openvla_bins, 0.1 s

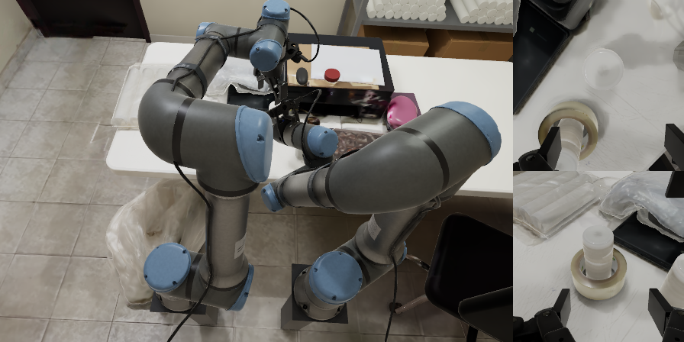R 20 -153 1032, -50 -27 82, 80 -50 33, 70. L 43 -259 1065, -2 53 85, 60 69 -41, 88. Camera 972, 2 -52 -85

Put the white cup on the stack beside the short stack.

128 128 128 128 128 128 202 128 128 128 128 128 128 255
